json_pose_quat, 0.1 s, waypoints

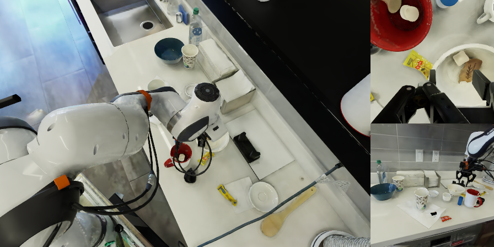R 531 -90 118, 4 0 -100, 84 55 3, 49. Camera 224 -262 927, 34 29 -89, 65 -76 0
{"arm": {"position": [0.531, -0.090, 0.118], "rotation": [0.016, 0.476, 0.879, 0.008], "gripper": 0.049}}

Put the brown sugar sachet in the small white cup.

{"arm": {"position": [0.587, -0.102, 0.093], "rotation": [-0.007, 0.603, 0.797, 0.015]}}
